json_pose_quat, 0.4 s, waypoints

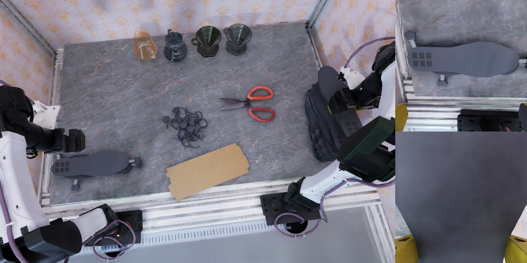R 259 -493 170, -5 1 -100, 4 -100 -1, 65. L 224 375 233, 12 3 -99, -2 -100 -4, 92. Camera -4 3 878, 33 -2 -94, -11 -99 -2
{"right": {"position": [0.259, -0.493, 0.170], "rotation": [0.006, -1.000, -0.018, 0.024], "gripper": 0.065}, "left": {"position": [0.224, 0.375, 0.233], "rotation": [0.018, -0.998, 0.010, -0.062], "gripper": 0.092}}

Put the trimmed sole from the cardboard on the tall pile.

{"right": {"position": [0.229, -0.488, 0.140], "rotation": [0.008, -0.999, 0.021, 0.029], "gripper": 0.024}, "left": {"gripper": 0.093}}
